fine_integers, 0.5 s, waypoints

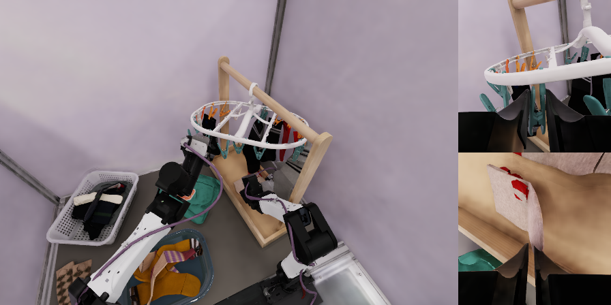R 391 -309 60, 63 -27 -73, -78 -26 -58, 4. L 410 -155 468, 70 -64 32, -61 -77 -20, 17. Camera -59 -41 916, 63 -26 -73, -38 -92 0
39134,-30895,6042,-20908,17632,-10389,412,41010,-15539,46844,14404,-7440,21793,1700

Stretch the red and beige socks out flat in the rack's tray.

42206,-26601,14356,-20711,16710,-11852,0,41027,-15516,46846,14396,-7445,21794,1170
